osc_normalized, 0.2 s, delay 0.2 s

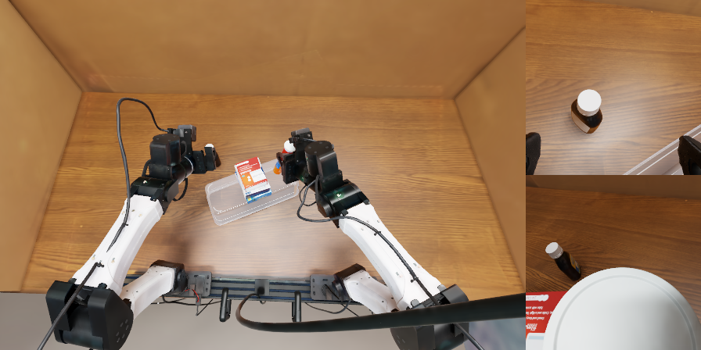R 335 -60 240, 70 50 -52, 45 -87 -23, 28. L 361 187 209, 75 -19 -63, -7 -98 20, 84. Camera -8 -21 874, 41 3 -91, 3 -100 -2

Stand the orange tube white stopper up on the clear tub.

[-0.001, -0.002, -0.093, -0.089, -0.061, 0.081, 0.47, 0.086, -0.017, -0.055, 0.046, 0.005, -0.027, -0.87]
